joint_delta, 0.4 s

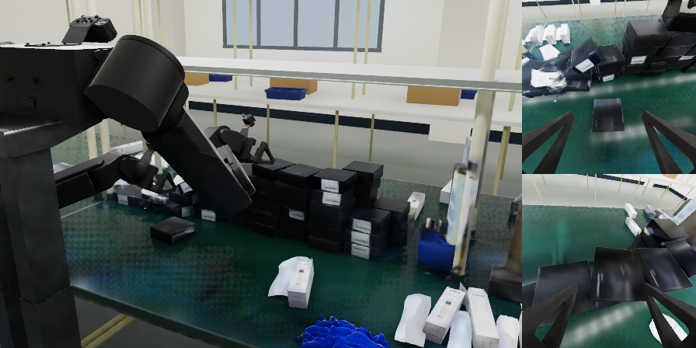R joints -44 -2 49 -65 2 -59 66, 611 -75 237, 75 -36 -55, -31 -93 18, 99. L joints 4 -20 -30 114 11 26 -53, 416 146 180, 81 -12 -57, -15 -99 -1, 99. Camera -549 -744 627, 83 47 -31, 50 -87 0

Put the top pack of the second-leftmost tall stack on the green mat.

R508522512484478494497501 L500500500500500500500501
